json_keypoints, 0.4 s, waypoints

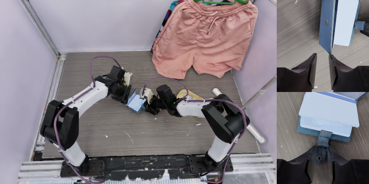R 302 -19 24, 31 71 -64, 92 -39 1, 24. L 322 105 84, 28 -31 -91, -44 -88 17, 24. Camera -94 29 904, 49 0 -87, -3 -100 -1
{"right": {"points": [265.5, -103.9, 100.1, 282.0, -10.6, 23.3, 322.2, -27.4, 23.9]}, "left": {"points": [288.4, 142.6, 192.8, 312.5, 85.3, 87.8, 332.0, 124.3, 80.3]}}

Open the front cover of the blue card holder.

{"right": {"points": [265.4, -106.2, 97.6, 293.3, -18.7, 19.7, 311.7, -26.7, 19.8]}, "left": {"points": [279.4, 151.4, 184.7, 299.1, 96.3, 77.5, 318.7, 136.1, 70.1]}}
